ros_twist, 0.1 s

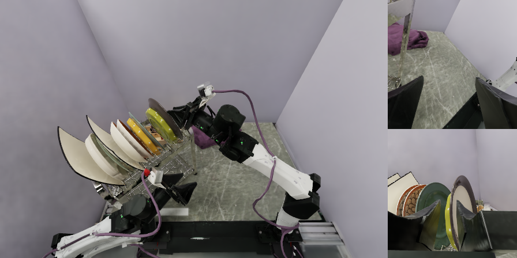R 290 149 549, 56 78 28, 83 -52 -22, 29. L 140 117 322, 75 -65 10, -61 -63 48, 88. Camera -101 72 880, 67 2 -74, 0 -100 -3

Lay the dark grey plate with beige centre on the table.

right_twist: {linear: {x: 0.017, y: 0.050, z: -0.053}, angular: {x: -0.02, y: 0.00, z: 0.03}}
right_gripper: {position: 0.028}
left_twist: {linear: {x: 0.000, y: 0.000, z: 0.000}, angular: {x: 0.00, y: 0.00, z: 0.00}}
left_gripper: {position: 0.088}
